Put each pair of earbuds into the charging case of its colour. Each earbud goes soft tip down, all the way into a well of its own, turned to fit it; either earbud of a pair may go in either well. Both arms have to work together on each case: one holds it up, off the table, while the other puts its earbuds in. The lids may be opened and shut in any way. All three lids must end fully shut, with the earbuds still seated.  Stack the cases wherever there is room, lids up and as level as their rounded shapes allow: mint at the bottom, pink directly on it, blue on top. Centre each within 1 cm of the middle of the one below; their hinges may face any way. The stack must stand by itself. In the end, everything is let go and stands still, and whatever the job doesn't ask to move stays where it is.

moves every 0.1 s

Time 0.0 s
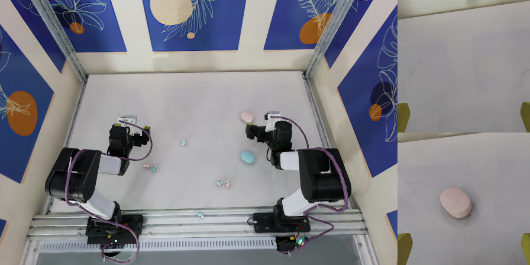C559 R562722396479544587598515515093 L427720394503541591599508493093

R502498501495506501478 L514495496502507497482
R503496502489512502478 L529491492504514494482
R503494503490511502489 L527491492504514495490
R505487503491515502500 L534483489507518493500
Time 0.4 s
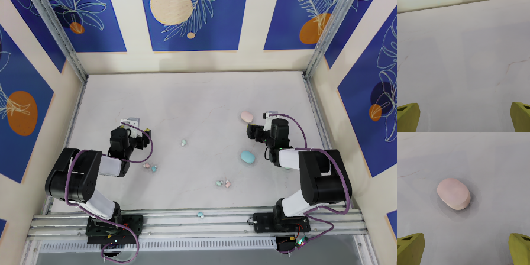C559 R561724395484553583598517508072 L432722392512543589599505485075

R508490499488518502500 L539474489511521491500
R508495493484521502500 L544468485513525489500
R510495490483523501500 L546467483513527489500
R514495483483525500500 L544465481513528489500
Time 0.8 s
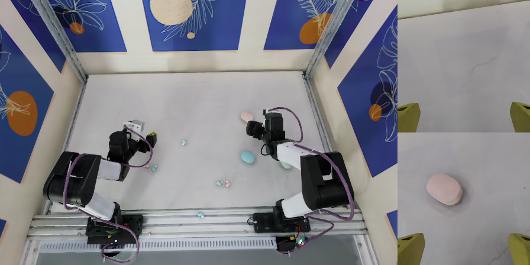C559 R561724394496566575598518490072 L442718387533537587594498465075

R516495477482526499500 L543465479513529489500
R520491471482526498500 L540466476513529489500
R523486467483527497500 L537468474512530489500
R525480461484526496500 L532469473512529490500
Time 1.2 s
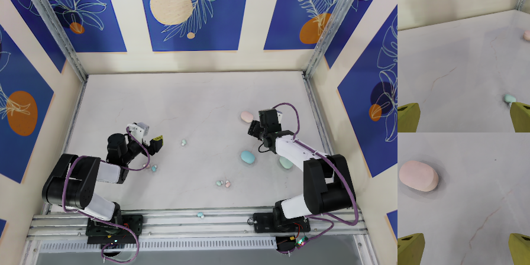C559 R565723387512578561593513466072 L453713381558527577581492441075

R527476457485525496500 L529469473512528491500
R524478462488520496500 L521474477510522493500
R524477460489518496500 L519478478509520494500
R523476458489517496500 L517481478508519495500
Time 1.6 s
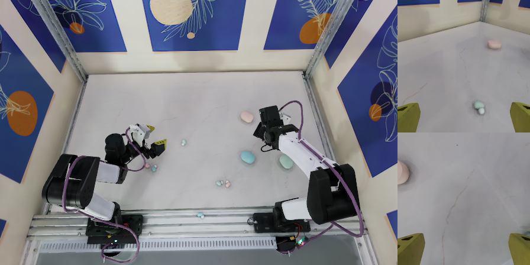C559 R570718377522585548586506449072 L460707376575518564566492425075

R524471455490518496500 L517482478507519495500
R520474466493514496500 L512486483506514496500
R516482476495510496500 L515486480506517496500
R512490485497507497500 L519485476506521495500
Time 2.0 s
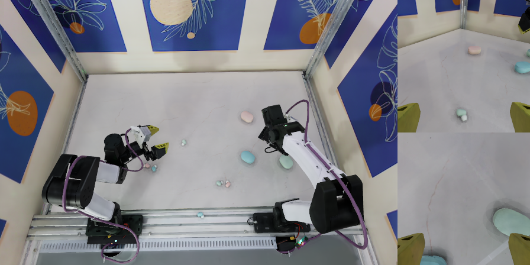C559 R573714369527588539580502440072 L464704371584512553554493416075

R509491490498505497500 L525485470506526495500
R508490495500504497500 L529484467506528495500
R507489496501503497500 L532482466507529495500
R506490498502503497500 L531482468507527495500
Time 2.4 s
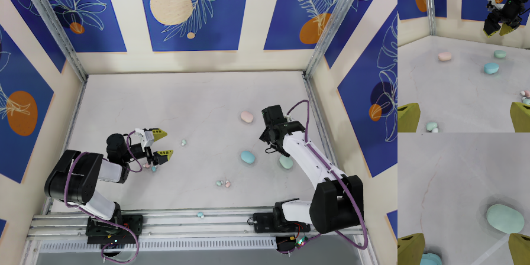C559 R574713367529588537579500439072 L472701362595507531532494405075

R505492499502502498500 L526485473506523496500
R503495500 L520487478504518497500
R501498500 L517489482504515498500
L514491485503512498500
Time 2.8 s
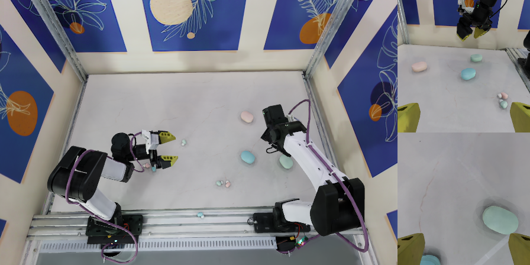C559 R575711367531587538578499437072 L478699356599504515515497401075

L512493487502510498500
L510494489502509499500
L510494491502508499500
L509494492502507499500
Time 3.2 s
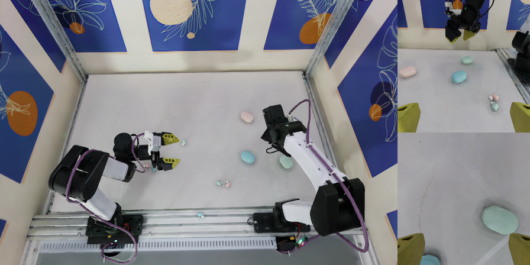C559 R576711367531587538578499437072 L481698353600503508508498400075

L509495492502507499500
L508495493501506499500
L506495495501505499500
L504496497501504499500
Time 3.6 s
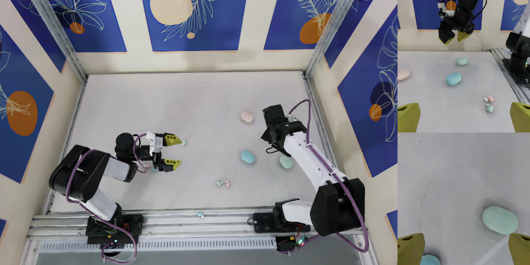C559 R576711367531587538578499437072 L482697351600503504504498400075

L503497498501503499500
L503497499501503499500
L503497499
L503496499
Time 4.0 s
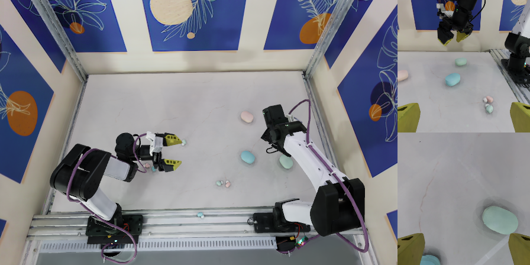C559 R576711367531587538578499437072 L482697351600502503503498400075

L503497499
L502499499
hold
hold
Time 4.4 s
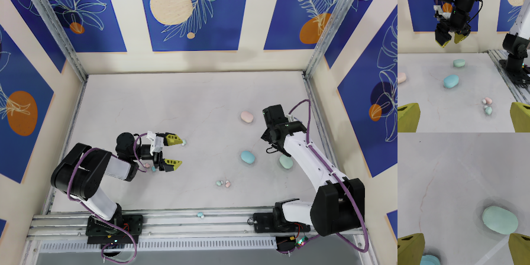C559 R576711367531587538578499437072 L483697350600502501501499400075

hold
hold
R503508495500506498500
R506515490501512495500
R510522484502518493500
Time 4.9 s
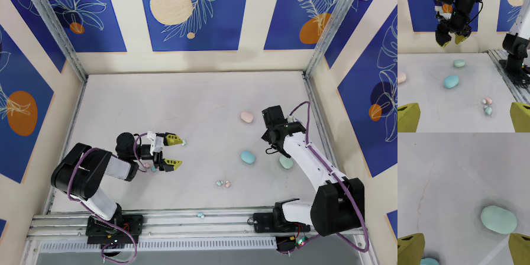C559 R576713366535586537574499433072 L483697350600502501501499400075

R512525481503520491500
R514523481506521489500
R516521482508522488500
R517520484509520487500
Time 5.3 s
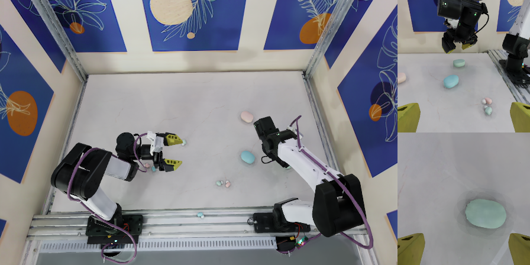C559 R579719360548581534561497421072 L483697350600502501501499400075

R517518486508518488500
R515514489507514489500
R512513493505510492500
R510512495503506493500
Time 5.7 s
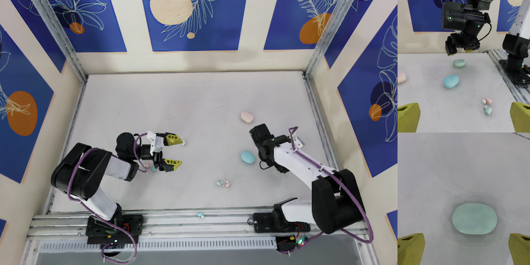C559 R582722358557575533550501413072 L483697350600502501501499400075

R509514496501504494500
R509514495499503494500
R509515495498503494500
R509514495498503494500
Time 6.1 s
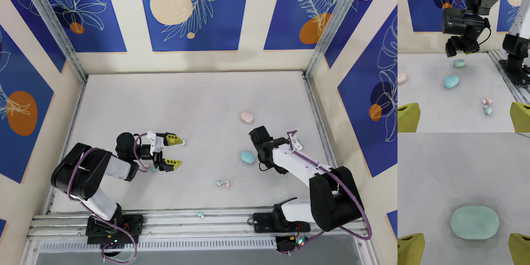C559 R583725358559573534548502412072 L483697350600502501501499400075

R508513494498502495500
R507510494498501495500
R507507494497501496500
R507506494497501496500
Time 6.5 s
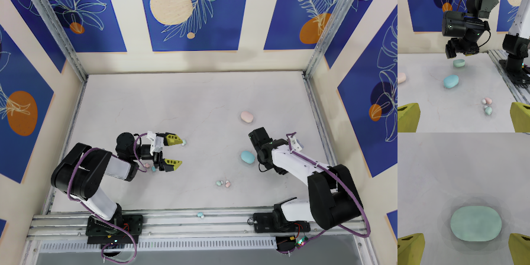C559 R583726359559573535547503412072 L483697350600502501501499400075

R507506493496501495500
R506506492496501495500
R506506493496501496500
R504504495497501497500
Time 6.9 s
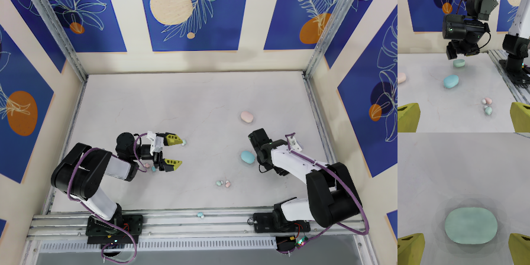C559 R584727358561572533547500412072 L483697350600502501501499400075

R502502497
R501500498
hold
hold
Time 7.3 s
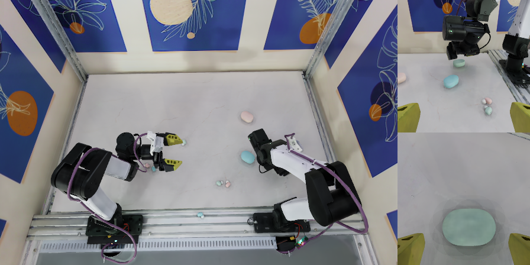C559 R585728358562571533546500411072 L483697350600502501501499400075

hold
R503505500
R506510501
R505510501
R505510504500498501500
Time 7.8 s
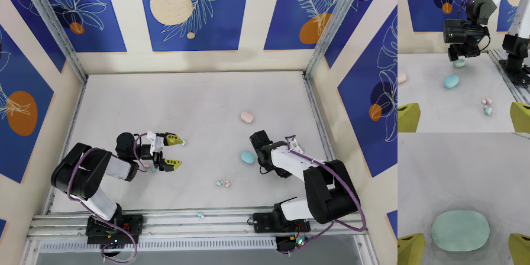C559 R587730356564571530545498411072 L483697350600502501501499400075

R503508507501497501500
R503509508501497501500
R500506508501496501500
R500506508501496501500
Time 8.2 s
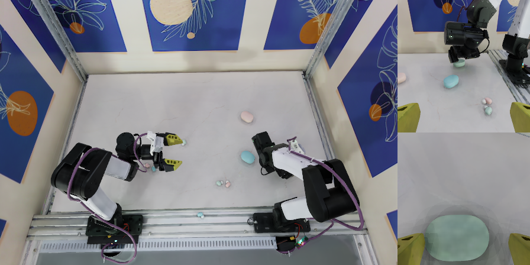C559 R588732356564571530545497411072 L483697350600502501501499400075

R501506508501497502500
R502508508500497502500
R502509507500497502500
R499508505499496502500
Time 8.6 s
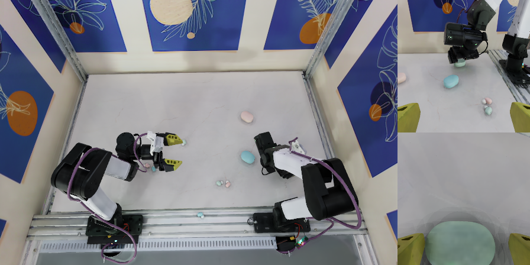C559 R590734357564570531545498411072 L483697350600502501501499400075

R497505505500496502500
R496503507500497502500
R496503506500497503500
R496502505500497503500
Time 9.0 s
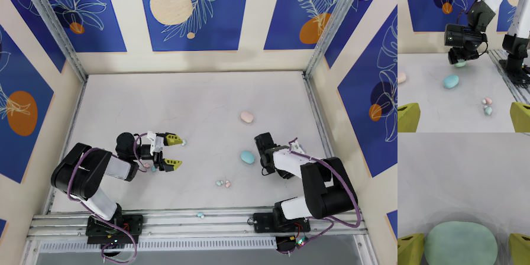C559 R590735357564570531546497411072 L483697350600502501501499400075

R496501506501498503500
R496501505501498503500
R496501503
R497501502
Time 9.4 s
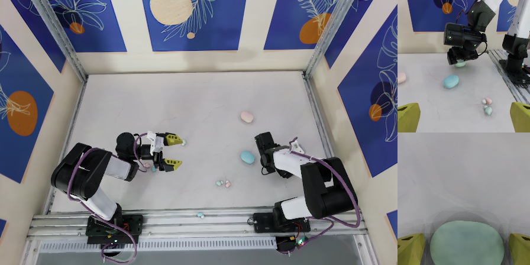C559 R589735358562571532548498412072 L483697350600502501501499400075

hold
hold
hold
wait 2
R500499500500500500494
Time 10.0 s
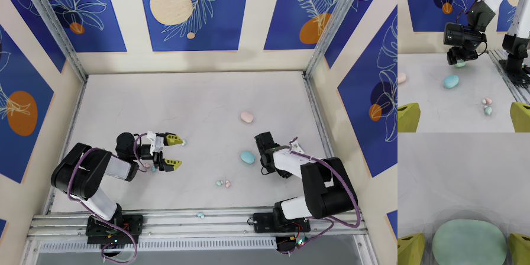C559 R589735358562572532548498412070 L483697350600502501501499400075

R500499500500500500494
R500499500500500500488
R500499500500500500488
R500499500500500500488
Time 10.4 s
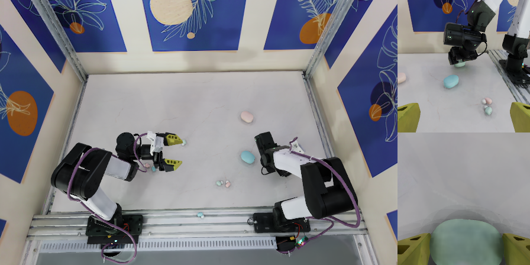C559 R589735358562572532548498412060 L483697350600502501501499400075

R501499500500500500488
R500499500500500500494
R500499500500500500494
R501499500500500499494
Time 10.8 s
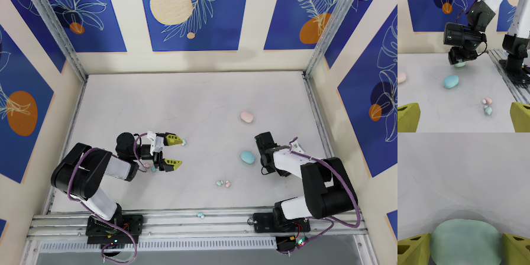C559 R589735358561572532548498412059 L483697350600502501501499400075

R500499500500500499504
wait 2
R498489502500498500500
R495478503500496501500
R486473506499489502500
R478474509498483503500
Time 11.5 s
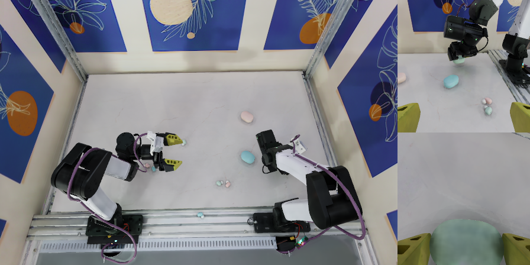C559 R588729360559572537552501415059 L483697350600502501501499400075

R470481508495477503500
R467485506494474503500
R465486506494473503500
R464485507495472503500
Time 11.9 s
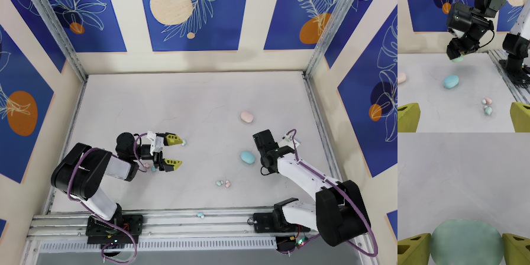C559 R579725360547575547571500430059 L483697350600502501501499400075

R463484506496471503500
R463484505496470502500
R463484504497470502500
R463484503497470502500
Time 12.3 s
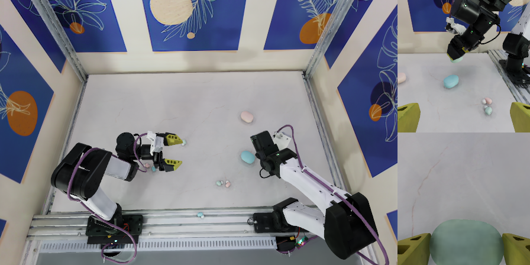C559 R570721360531577556588499452059 L483697350600502501501499400075

R462484502497470502500
R462484501498470502500
R462484500498470502500
R462484499499469502500
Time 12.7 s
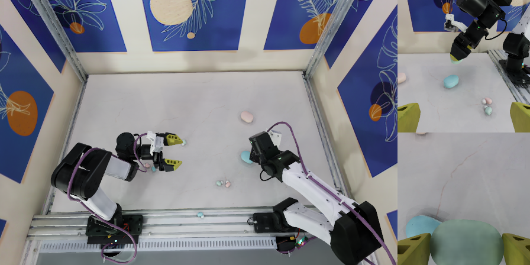C559 R561718359515579560598498478059 L483697350600502501501499400075

R462483499499469502500
R461482498500469503500
R460482498500469503500
R460482497501468503500
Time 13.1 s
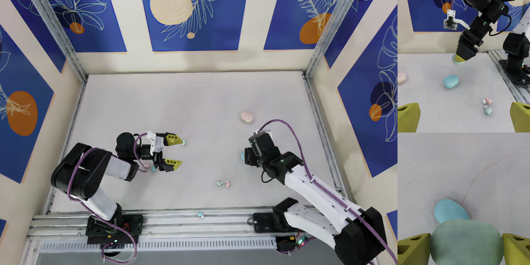C559 R553715357498580560600498506059 L483697350600502501501499400075

R459481496501468503500
R459481495501468503500
R458479495501467503500
R458479495502468504500
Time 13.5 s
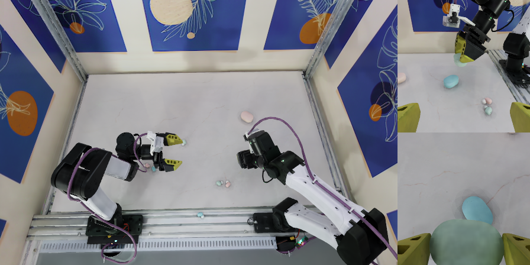C559 R544712355482581556594498533059 L483697350600502501501499400075

R458480495501467504500
R457481495501467503500
R456481496501467503500
R454481495501467504500
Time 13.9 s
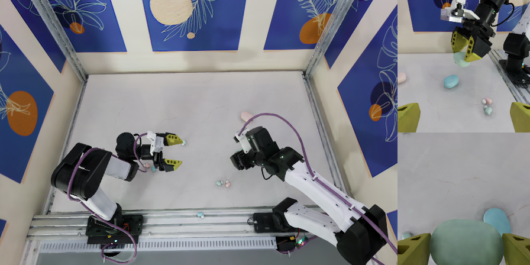C559 R536709354468581549581498558059 L483697350600502501501499400075

R454481495501467504500
R453480495500467505500
R451479496501466505500
R451479496501466506500
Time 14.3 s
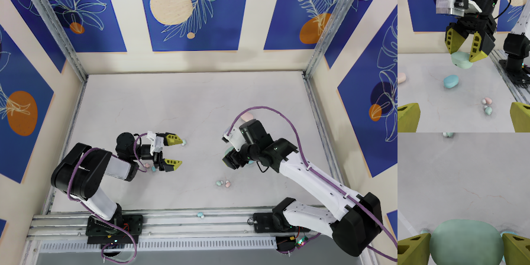C559 R525705353456582537562498578059 L483697350600502501501499400075

R449479495501466506500
R448480494501466506500
R446480494501466507500
R446480493501467507500
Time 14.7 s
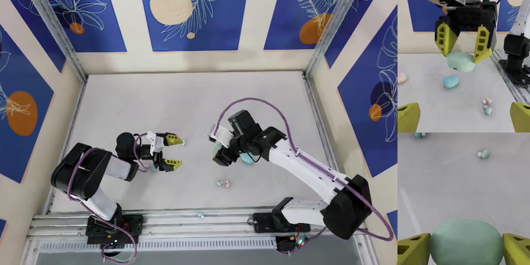C559 R513701353446581523537498593059 L483697350600502501501499400075

R448482492501468508500
R452483491501471508500
R458486491500475508500
R469489492499482507500
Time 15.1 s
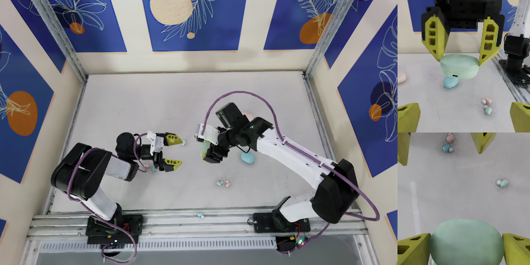C559 R502698353439579511514497599059 L483697350600502501501499400075

R473491492499484506500
R474492492499486506500
R473491492499486506500
R474492493498487506500
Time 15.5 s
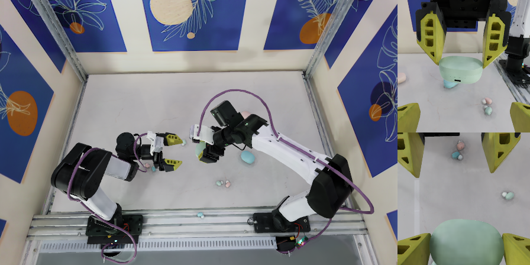C559 R498697352438578506505496600059 L483697350600502501501499400075

R476492494498488506500
R477493494498489506500
R477493493498489505500
R477493492498489505500
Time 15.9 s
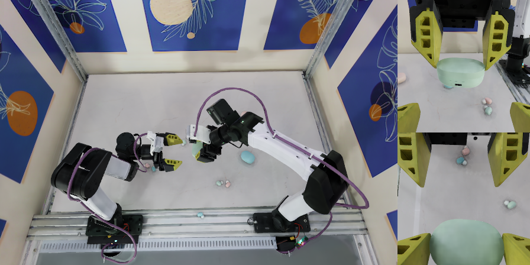C559 R495696352437578502498496600059 L483697350600502501501499400075

R480493493497491505500
R484495494497493505500
R486496494497494505500
R486496495497495505500
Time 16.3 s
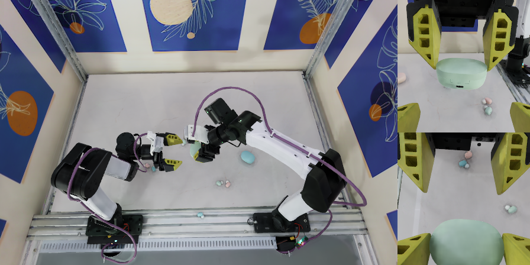C559 R494696351437577501496495600059 L483697350600502501501499400075

R486496495497495505500
R486496495497495505500
R488496496497496504500
R491495498499497504500
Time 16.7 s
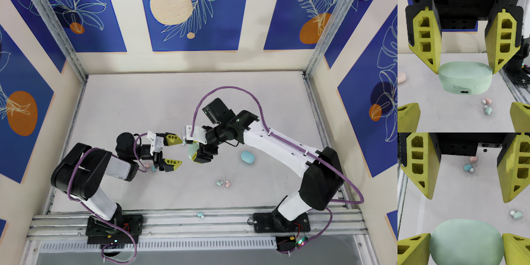C559 R491696350435576497493498600059 L483697350600502501501499400075

R494495499500498503500
R497497500
R498498502
R498499503
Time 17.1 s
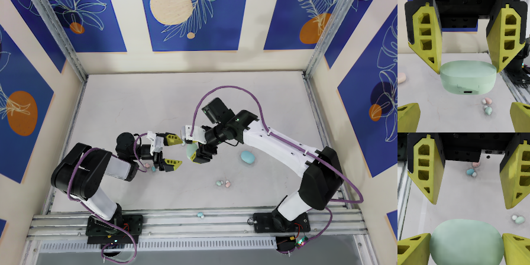C559 R490695350434575495491499600059 L483697350600502501501499400075

R499499502
hold
hold
hold
L506500500501500501500
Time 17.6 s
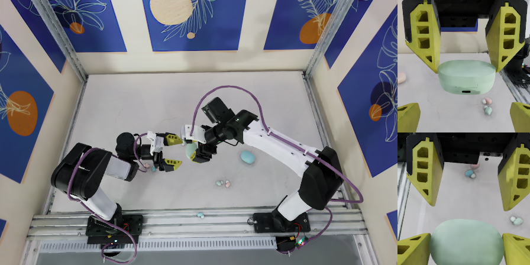C559 R490695350433574495491498600059 L483697350600502501501499400075

L513501499
L518501500502500502500
L517499503503498501500
L513499507504497501500
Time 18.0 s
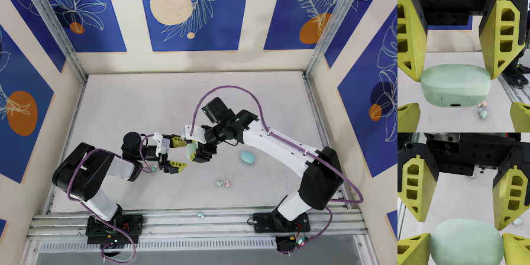C559 R490695350433574495491498600059 L488698348600503497497498400075

L508499507503496501500
L507499507503496501500
L507500506503497501500
L509498506504497501500
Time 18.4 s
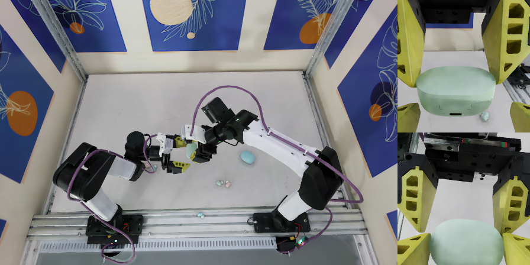C559 R490695350433574495491498600059 L491698348600504497498498400075

L509498506504497500500
L508498505504497500500
L505498505503497500500
L503499506503497500500
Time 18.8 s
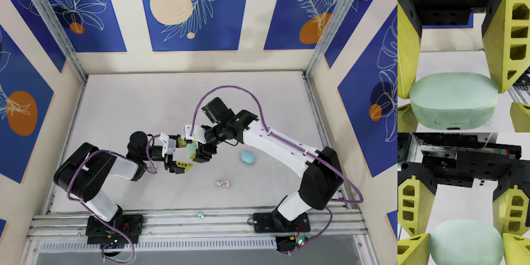C559 R490695350433574495491498600059 L493698348600505498498499400075

L502499506503498500500
L501499506503498500500
L501499505503498500500
L501499505502498500500
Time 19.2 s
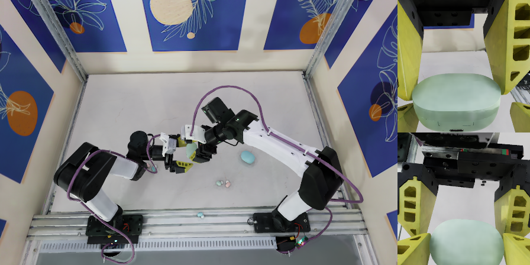C559 R490695350433574495491498600059 L493698349600505498498501400075

L501499504
L501499503
hold
hold
